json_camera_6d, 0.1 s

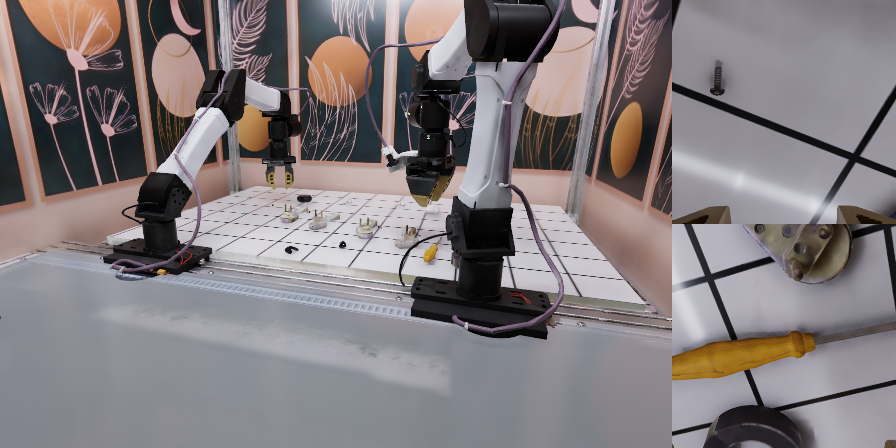R 193 -52 815, 0 96 28, 56 -23 80, 59. L -171 -118 1215, 1 96 29, 99 -4 10, 27. Camera 295, 0 -96 -28
{"right": {"position": [0.193, -0.052, 0.815], "rotation": [-0.829, -0.157, 0.536, 0.559, -0.230, 0.797], "gripper": 0.059}, "left": {"position": [-0.171, -0.118, 1.215], "rotation": [-0.103, -0.290, 0.951, 0.995, -0.039, 0.095], "gripper": 0.027}}

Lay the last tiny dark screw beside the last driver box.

{"right": {"position": [0.192, -0.049, 0.825], "rotation": [-0.826, -0.156, 0.542, 0.564, -0.225, 0.795], "gripper": 0.060}, "left": {"position": [-0.197, -0.110, 1.238], "rotation": [0.111, -0.284, 0.952, 0.994, 0.028, -0.107], "gripper": 0.027}}
